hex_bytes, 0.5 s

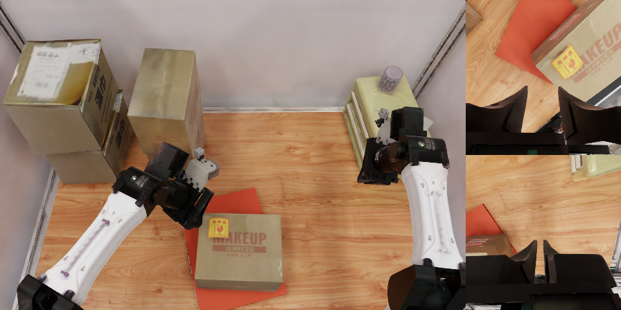R 321 816 397, -9 91 39, 97 17 -17, 12. L -105 842 309, 42 89 20, 72 -19 -67, 50. Camera 1027, -1 87 49, 100 1 0

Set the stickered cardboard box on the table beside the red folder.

59D6838ED93267A78BE876717857C265E9A1A30319
